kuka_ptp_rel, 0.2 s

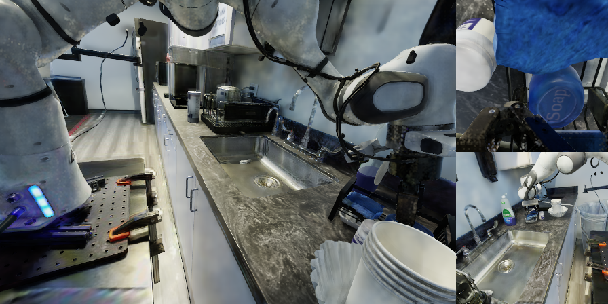R joints -3 54 -32 -79 17 139 39, 686 -377 52, 8 -27 -96, 95 30 0, 66. Camera 194 -470 308, 43 81 -40, 90 -42 11

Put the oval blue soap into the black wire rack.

PTP_REL {A1 0.21, A2 -0.56, A3 -0.22, A4 -0.11, A5 -0.19, A6 -0.54, A7 0.06}
GRIP(71.7)
